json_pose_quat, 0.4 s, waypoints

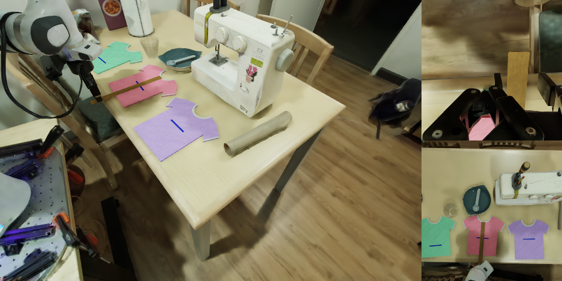R 291 349 28, 0 0 -100, -9 100 0, 46. Camera 351 -428 552, 32 53 -78, 86 -50 1
{"arm": {"position": [0.291, 0.349, 0.028], "rotation": [0.002, 0.047, -0.999, 0.002], "gripper": 0.046}}

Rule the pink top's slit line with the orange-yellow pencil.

{"arm": {"position": [0.350, 0.327, 0.115], "rotation": [-0.027, 0.066, -0.997, -0.002]}}
